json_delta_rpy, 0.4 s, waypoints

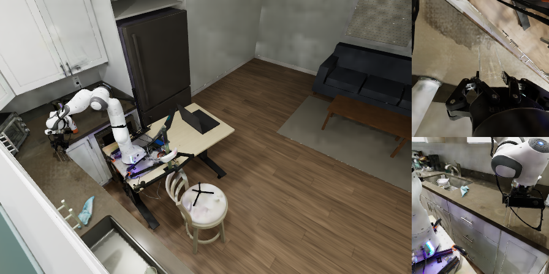R 449 -243 129, 34 31 -89, -68 73 -1, 65. Camera 423 1527 1480, -49 -55 -67, -74 67 0

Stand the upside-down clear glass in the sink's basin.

{"arm": {"position": {"x": 0.9, "y": 13.9, "z": 51.7}, "rotation": {"roll": 0.3, "pitch": 0.1, "yaw": 0.1}, "grip": 0.46}}
